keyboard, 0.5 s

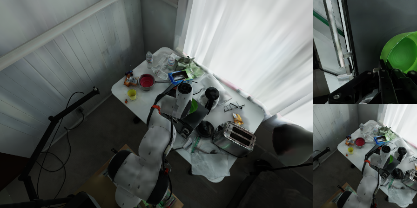R 185 992 462, 14 98 11, 75 -18 64, 4. Camera 1268, 0 89 45, 100 0 0

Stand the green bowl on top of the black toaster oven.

> d3 f18 s2 x4
